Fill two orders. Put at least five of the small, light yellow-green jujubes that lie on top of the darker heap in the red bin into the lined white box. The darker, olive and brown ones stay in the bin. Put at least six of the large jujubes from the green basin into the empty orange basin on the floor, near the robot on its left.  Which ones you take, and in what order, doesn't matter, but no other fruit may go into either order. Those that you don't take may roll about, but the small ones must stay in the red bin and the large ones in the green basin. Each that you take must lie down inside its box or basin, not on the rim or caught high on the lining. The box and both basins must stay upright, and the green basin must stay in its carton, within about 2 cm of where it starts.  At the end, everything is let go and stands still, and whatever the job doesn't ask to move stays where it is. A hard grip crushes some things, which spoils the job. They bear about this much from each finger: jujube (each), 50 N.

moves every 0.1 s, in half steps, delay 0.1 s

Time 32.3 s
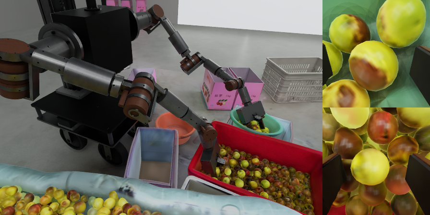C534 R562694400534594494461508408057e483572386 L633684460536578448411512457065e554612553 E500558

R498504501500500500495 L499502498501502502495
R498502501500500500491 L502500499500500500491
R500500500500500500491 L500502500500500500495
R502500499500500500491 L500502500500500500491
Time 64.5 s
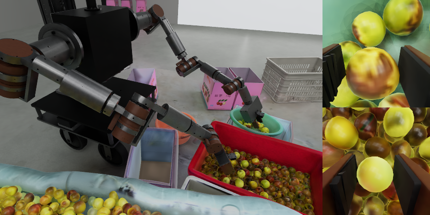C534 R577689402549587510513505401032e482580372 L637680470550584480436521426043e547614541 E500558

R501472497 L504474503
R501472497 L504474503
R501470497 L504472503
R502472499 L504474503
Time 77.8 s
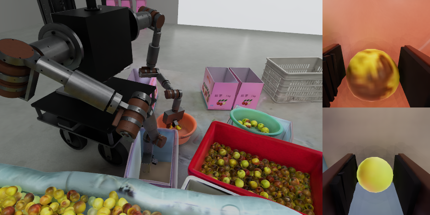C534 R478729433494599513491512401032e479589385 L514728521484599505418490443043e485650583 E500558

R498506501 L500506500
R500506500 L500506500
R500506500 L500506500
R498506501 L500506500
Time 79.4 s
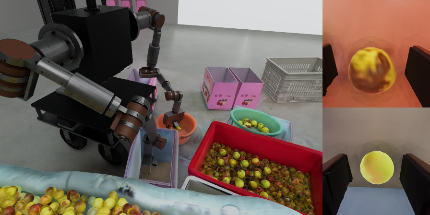C534 R478731433495599513491512401046e478592384 L514731521484599505418490443056e486650582 E500558

hold
hold
R500490500 L500490500
R500478500 L500478500
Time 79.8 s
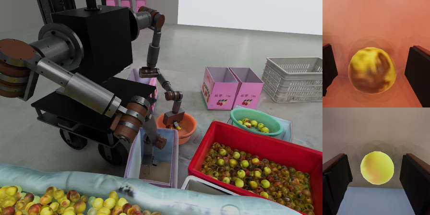C534 R477731433494599513491512401046e478591384 L514731521484598506418490443056e486650582 E500558

R503472501 L499474498
R504472500 L499474498
R502472499 L500474500
R502474499 L500476500
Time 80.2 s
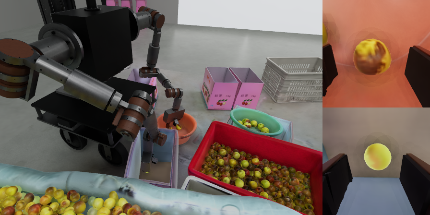C534 R477725432494599512490512401046e480586384 L514725521484598506418490443056e486650582 E500558

R500474500 L501476497
R502472499 L503474496
R503472501e506478490 L504474498
R503472501e506480488 L504474498
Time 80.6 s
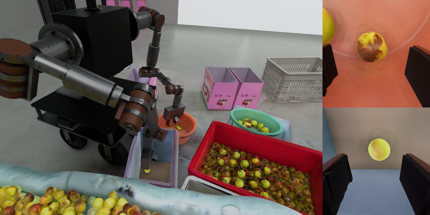C534 R477719432494599512491512401046e482580384 L514719521483598506418490443056e486650582 E500558

R501472502 L503474496
R504474498 L503476496
R504474498 L509478496
R502472499 L514478493497502499500
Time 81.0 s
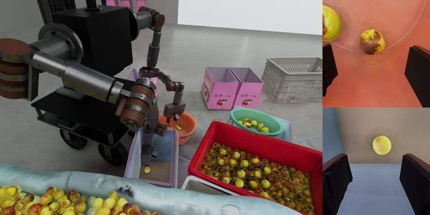C534 R477714433494599513491512401046e483576383 L515714521484598506418490443056e486650582 E500558

R504472500 L516480492
R504472500 L514480493496502497500
R504472498 L516478492
R504474498 L514480493497502499500
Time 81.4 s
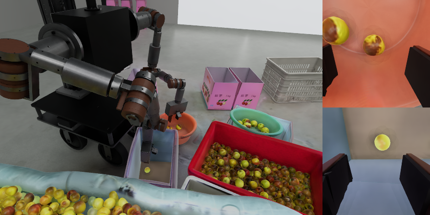C534 R478708433495599513491512401046e484569383 L518709519485599504417489445056e489650580 E500558

R506474499 L518482491497504499500
R506474499 L520484491497504499500
R508474498 L520484491
R508472498 L521482492497502499500
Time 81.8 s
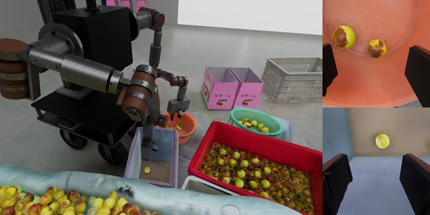C534 R479702432495599513491512401046e485564382 L522705517485599503416489447056e492649579 E500558

R506472499 L522482490496504497500
R506474499e500484482 L520484491
R510476498e501488479 L518484491497502499500
R512476497 L521484492496504500500
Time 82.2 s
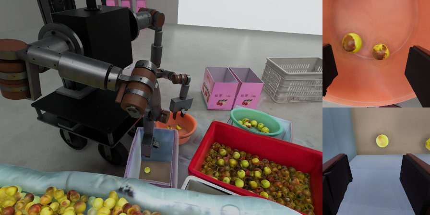C534 R480696432495599512491512401046e485559379 L526701516486599501415489449056e495649577 E500558

R512474497 L521484492
R512474497 L520484491497502499500
R512474497 L520484491496504497500
R512476497 L521484492
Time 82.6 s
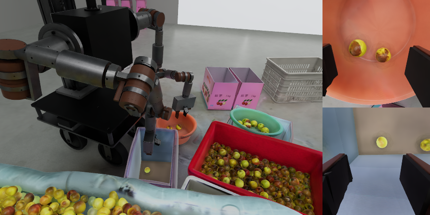C534 R482690431495599513491512401046e485556376 L530698514487599499413488451056e499648576 E500558

R514476498 L521484492497502499500e508498483
R516478497 L520482491496502500500e506498484
R516478497501502497500 L519482489496502500500
R515478495 L520484491
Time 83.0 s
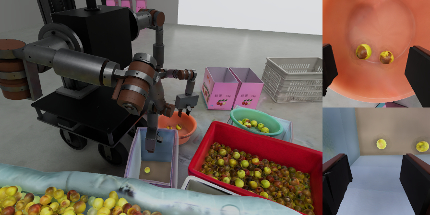C534 R485685431495599513491512401046e485552373 L534694512487599497412488453056e501648573 E500558

R517476494498500496500 L521484492497504499500
R518478496e498476501 L520484491
R518480496500500496500 L521484492496502497500
R520482495 L520482491
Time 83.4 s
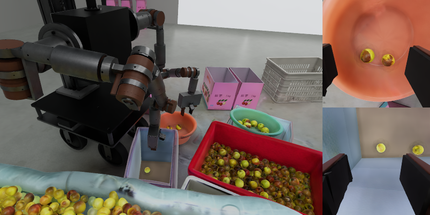C534 R488681430497599512490512401046e484548372 L538691510488599495411487455056e505647572 E500558

R519480493500502496500 L518484491497502499500
R522480494 L520484491497504499500
R522480494500500496500 L521482492
R520482495499502494500 L521482492497502499500
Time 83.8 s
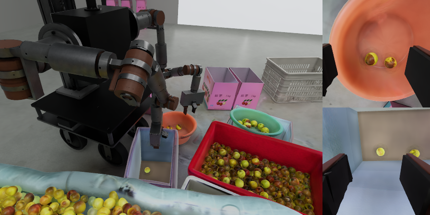C534 R492676428500599512490512401046e484543371 L543686508489599493410487458056e509646570 E500558

R522484494 L520484491496504497500e507496486
R523484493500500496500 L520484491e508496485
R522484496 L520484491497502499500
R523486493500502496500 L521484492496504500500
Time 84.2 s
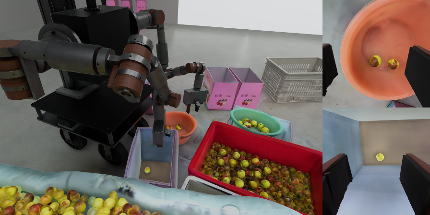C534 R497673427503599512490513401046e483540370 L547683507490599492409487460056e512645567 E500558

R523486493 L521484492
R522484494498500496500 L520482491497502499500
R523486493499502494500e496486502 L520482491496502497500
R525488493 L521484492496502497500
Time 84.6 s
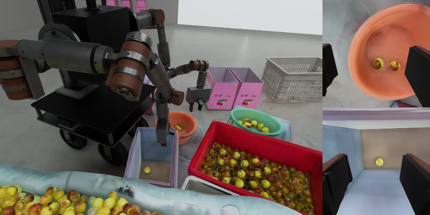C534 R501670426506599512489513401046e482538369 L551680505490599490408487462056e515643566 E500558

R525490493500500496500 L521484492497504499500
R526490494500502496500 L521484492
R523488493500502496500 L520482491497502499500
R523488493 L520482491496504497500
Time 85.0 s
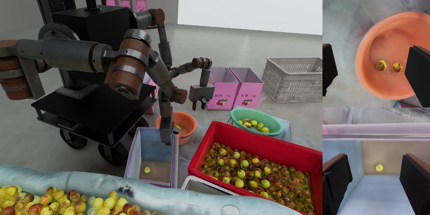C534 R507667424510599512488513402046e482536368 L556676503491599488407487465056e520641564 E500558

R525488493498502496500 L519484493
R525490493499502494500e497490504 L521484492497502499500
R525490493 L520484491496504500500
R523488493500502496500 L520484491
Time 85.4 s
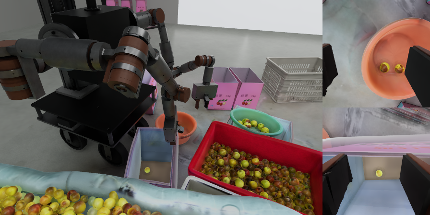C534 R512665423513598511488513402046e481535367 L559672502491599487406487467056e523639563 E500558

R523488493 L521484492497502499500
R525490493498500496500 L520484491496502497500
R525490493500502496500 L520486491497502499500
R523488493500502496500 L523486492497504499500
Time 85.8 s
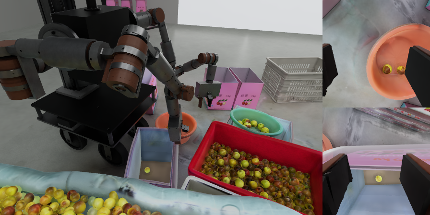C534 R518662421516598511487513402046e481534366 L564669500491598485406487469056e527637561 E500558

R525488493500500496500 L523484492
R526490494500500496500 L522486490497502499500
R525490493500502496500 L522486490496504500500
R523490493500502496500 L521486492
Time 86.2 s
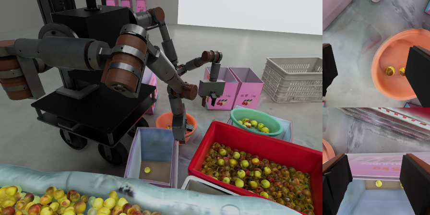C534 R523660420520597511487514402046e481533365 L568665498491598483405487472056e531634559 E500558

R523490493500502496500 L523486492496502497500
R523490493500500496500 L522488490
R525490493498500496500 L522490490497502499500
R525490493498502496500 L524488489497504499500
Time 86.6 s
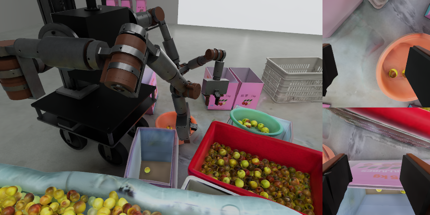C534 R528657418523597511486514402046e480533364 L573663496492598481404487474056e534632558 E500558

R526490494500502496500 L523488492
R524490495500500496500 L522488490497502499500
R524492495500500496500 L524490489497504499500
R525494493500502496500 L524492489497504499500
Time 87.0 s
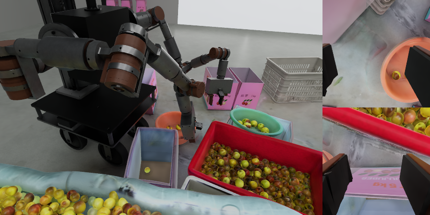C534 R534655417526596510486514402046e480533364 L578660494492597479404487477056e538629557 E500558

R525494493500502496500 L524490489
R528492493 L524492489497502499500
R528492493500502496500 L524492489496502497500
R523494493e501498506 L522492490497502499500
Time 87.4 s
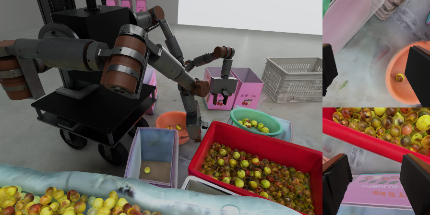C534 R540653415529595510485515402046e480533363 L583659491493597477403488479056e542626556 E500558

R525498493498500496500 L524494489497504499500
R528500493499502494500 L524496489
R526500494 L524498489497502499500
R525500493498500496500 L525498488497504499500
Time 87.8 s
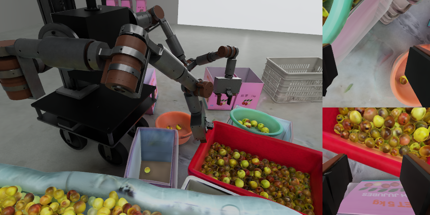C534 R546652414533594509484515402046e481533364 L588657489493597475402488482056e545623554 E500558

R526500494500502496500 L524496489497502499500
R526500494500502496500 L523496487497502499500
R524508495 L524500489497504499500
R522516496500500496500 L524502489
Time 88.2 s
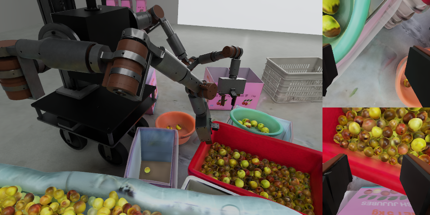C534 R551653412536593508483515403046e481536364 L593657486493596474402488484056e547619553 E500558

R521518497 L523504487497502499500
R521518497498502496500 L524504486497504499500
R521516497 L525504488497502499500
R517514499500500496500 L522504490497502499500
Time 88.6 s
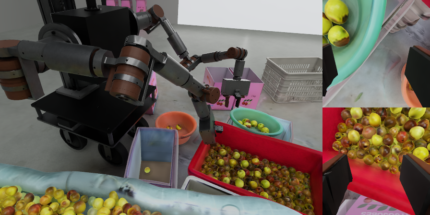C534 R556656411539592508483515403046e482540366 L599658483493596472402489487056e550616552 E500558

R515520499 L521504488
R510526498498502496500 L523504487497502499500
R507528501500502496500 L523504487496504497500
R508526503500500496500 L523506487
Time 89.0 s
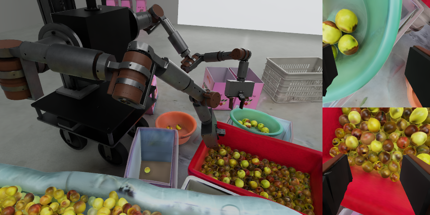C534 R559660411542591507483516403046e483544368 L603659480493595470401490489056e552613550 E500558

R509528500 L522506490497502499500
R507528501498502496500 L521504488
R507528501 L521506488498504501500
R507526501500500496500 L523506487497504499500
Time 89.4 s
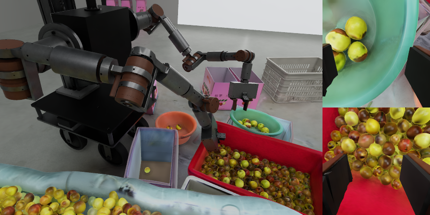C534 R561666411545589506482516403046e484548371 L608660478493595468401490491056e554609548 E500558

R507526501 L523506487497502499500
R506524499498500496500 L519506489
R505522502 L515504491497502499500
R504520503499500498500 L515502491
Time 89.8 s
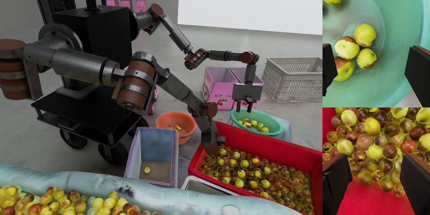C534 R563671411547588506482517403046e485552373 L613662476493594466401491493056e557604546 E500558

R504518500 L514504493
R503514501501500497500 L511502495500502500500
R504512500 L505506496
R504512500 L502510495
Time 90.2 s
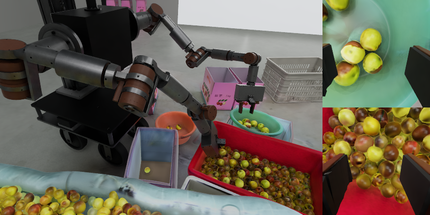C534 R564674411549587506482517403046e485555375 L616662474493594466401491494056e558601544 E500558

R505512502 L502510495
R505510502 L502508495
R503510501 L500508496
R503508501 L500508496
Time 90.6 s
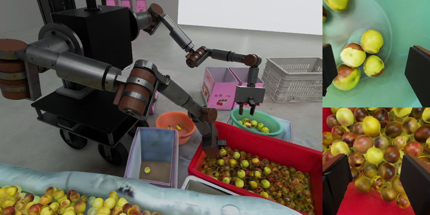C534 R565677411549587506482517403046e485558375 L616664473493594466401491495056e558600543 E500558

R503508501 L501508497
R503508501 L501506497
R503506501 L501504497
R503506501 L501504497
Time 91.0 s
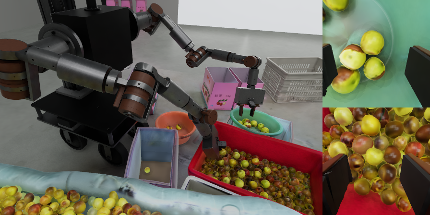C534 R566678411549587506482517403046e485560375 L616666472493594466401491495056e558600542 E500558

R503506501 L501506497
R503506501 L501504497
R503506501 L501504497
R503504501 L501504497497500499500
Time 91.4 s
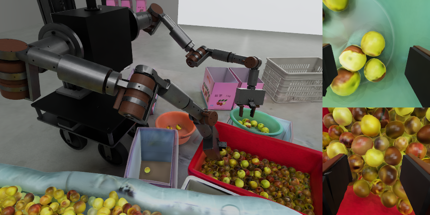C534 R567679411549587506482517403046e485562375 L617667472493594466401491495056e558599542 E500558

R502504499 L499504498
R502506499 L499506498
R501506502 L501506497
R501506502 L501504497
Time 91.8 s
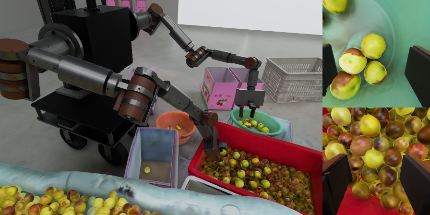C534 R567680411549587506482517403046e485563375 L617668471494593465401491495056e558599542 E500558

R503506501 L501504497
hold
hold
hold
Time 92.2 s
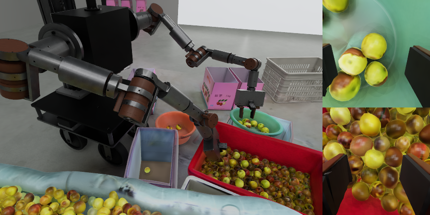C534 R567681412549587506482517403046e485564377 L617668471494593465401491495056e558599541 E500558

hold
R503510505496510497505 L498512496499508498500
R502520510496520495505 L497524493500514496500
R502524513495518494500 L495526494500514496500
R506524513496514495500 L495526494500514496500
R507526510496510497500 L497526493500514496500
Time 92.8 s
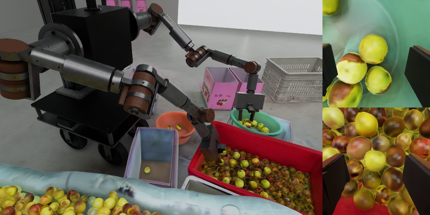C534 R568685413552585497470516406050e484566387 L616673470493593465400494505056e558598539 E500558

R508526507498510496500 L496526491500514496500
R505522502 L498520492499506498500
R508518503 L497516495
R506514499 L498514496
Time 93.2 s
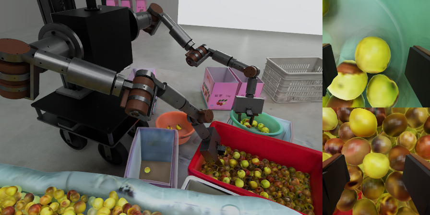C534 R570689414554584493465515408051e483573392 L616678468493593465401497512056e558595536 E500558

R504512500 L498512496
R504510500 L498508496
R504510500 L498508496
R504510498 L500510496
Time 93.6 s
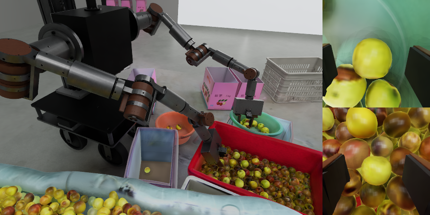C534 R572691414554584493465515408051e482577392 L615680467493593465401497512056e558593534 E500558

R504512500 L500510496
R504512500 L500506496
R504510500 L498510496
R502506499500500500495 L500506500500500500495
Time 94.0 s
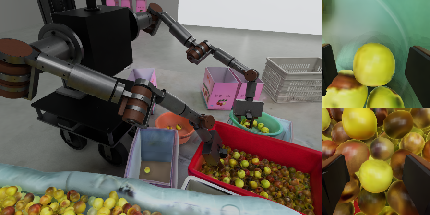C534 R573693413554584493465515408051e481580393 L616681466494593464401498512056e558588531 E500558

R500504500500500500495 L500504500500502500495
R500500500500500500491 L500502500500500500491
R500502500500500500491 L500502500501500502491
R502500499498498501491 L501502502500500500491
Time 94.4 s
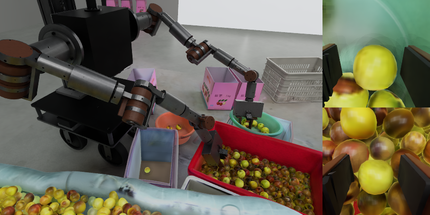C534 R573694413554584493464515408041e481581393 L615682465494593464401498512047e558588531 E500558

R500500500500500500491 L501502502502500499491
R500502500500500500491 L500502500501500502491
R500502500498498501491 L499502498500500500491
R500502500500500500491 L503502501502500499491
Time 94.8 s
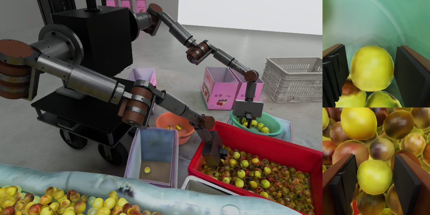C534 R573694413554584493465514407032e481581393 L615682465493593464401498512037e558587530 E500558

R500500500500500500495 L500500500500500500495
R500500500500500500495 L500502500501500502495
R500490500500500500495 L503490501500500500495
R500478500500500500505 L504478503500500500505
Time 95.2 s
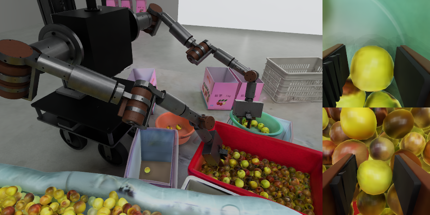C534 R573694413553584493464515408032e481581393 L615682466493593465401497512036e559588531 E500558

R502472499 L504474503
R500468500e511464486 L504468503e498558538
R502468499e513466485 L503470501e499568540
R502474499 L504478500
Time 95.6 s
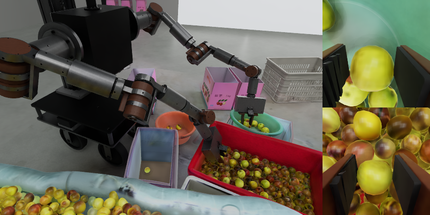C534 R572688414553585493465514407032e483575392 L616675466493593465401498512036e559591534 E500558

R504472498 L503478505
R502472499 L503474501
R502472499 L502474499
R500474500 L503476501
